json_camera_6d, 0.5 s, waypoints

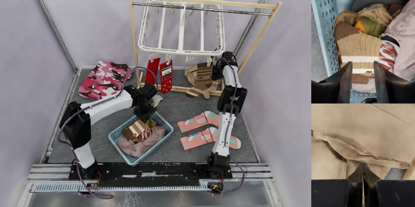R 380 -170 1132, -16 -2 99, 97 -16 16, 0. L -65 85 883, 19 39 90, 70 59 -41, 31. Camera 891, 2 -57 -82
{"right": {"position": [0.380, -0.170, 1.132], "rotation": [-0.152, -0.987, -0.045, 0.975, -0.157, 0.157], "gripper": 0.000}, "left": {"position": [-0.065, 0.085, 0.883], "rotation": [0.691, -0.705, 0.159, 0.697, 0.592, -0.406], "gripper": 0.031}}

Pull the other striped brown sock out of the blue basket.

{"right": {"position": [0.371, -0.219, 1.124], "rotation": [-0.108, -0.976, -0.189, 0.984, -0.132, 0.118], "gripper": 0.000}, "left": {"position": [-0.065, 0.085, 0.883], "rotation": [0.690, -0.706, 0.160, 0.698, 0.591, -0.405], "gripper": 0.030}}
